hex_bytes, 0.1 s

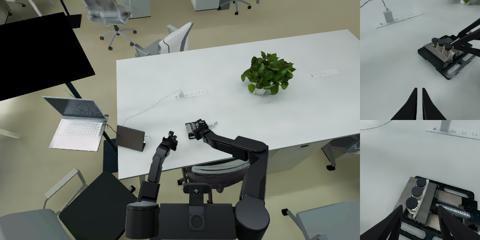R 93 1173 691, -45 54 71, 85 3 52, 48. L -48 1171 624, 43 42 80, 88 -1 -47, 7. Camera 1257, -1 84 55, 100 1 0

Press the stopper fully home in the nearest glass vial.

7CC8907F78007C67E78C087C86B85F8107E07E6EE1
